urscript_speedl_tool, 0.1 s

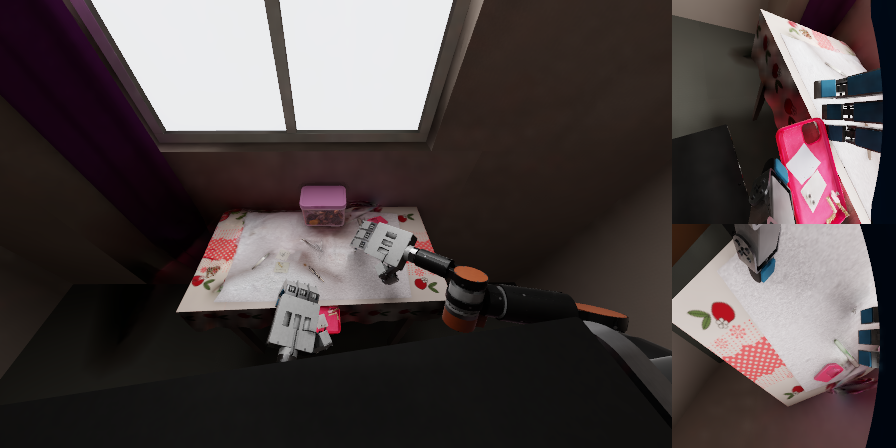R 162 654 396, 48 86 17, 31 1 -95, 141, tips -103 -34 149, -165 -202 126, -134 -218 126, -104 -235 124. L -104 691 222, -38 92 9, -34 -23 91, 63, tips -101 51 143, -115 141 143, -85 152 141, -46 146 129. Base. Head -8 49. Camera 707, 0 75 66, 100 0 0

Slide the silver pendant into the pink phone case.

speedl(in_tool([0.000, -0.006, -0.001, 0.00, 0.00, 0.00]), a=5) # right
rq_move(1) # right
set_thumb([0.000, 0.000, 0.000]) # right
set_index([0.000, 0.000, 0.000]) # right
set_middle([0.000, 0.000, 0.000]) # right
set_ring([0.000, 0.000, 0.000]) # right
speedl(in_tool([0.000, 0.000, 0.000, 0.00, 0.00, 0.00]), a=5) # left
rq_move(149) # left
set_thumb([0.000, 0.000, 0.000]) # left
set_index([0.000, 0.000, 0.000]) # left
set_middle([0.000, 0.000, 0.000]) # left
set_ring([0.000, 0.000, 0.000]) # left
set_base([0.000, 0.000, 0.00])
set_head([0.00, 0.00])
